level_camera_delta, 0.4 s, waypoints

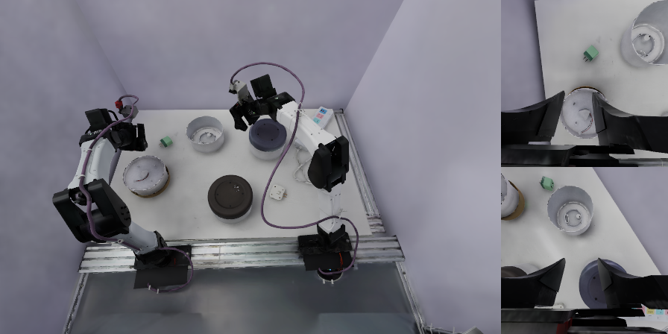R -29 648 606, -66 62 41, 51 -2 86, 70. L -440 686 512, 1 70 71, 100 5 -7, 60. Camera 857, 1 86 51, 100 -2 0

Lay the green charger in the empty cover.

R500500500500500500499 L524541588479567502506
